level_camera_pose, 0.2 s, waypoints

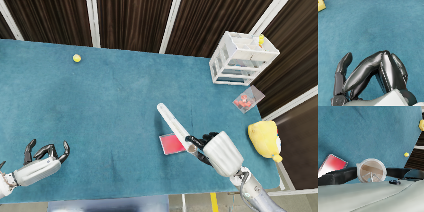R 191 511 159, -66 70 29, -56 -71 43, 35, tips -6 96 113, -21 127 137, -23 80 86, -37 79 74, -49 78 59. L -232 632 179, -20 60 78, 97 22 8, 75, tips 29 80 126, 43 143 136, 40 80 83, 47 80 63, 64 78 55. Camera 753, 17 86 47, 98 -19 0
R548628290434570529444429543035t500500500i500500500m500500500r500500500l500500500 L442658295480560578597522508075t500500500i500500500m500500500r500500500l500500500

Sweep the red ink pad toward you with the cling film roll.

R537634292442574533431433528000 L442658295480560578597522508072t500499501
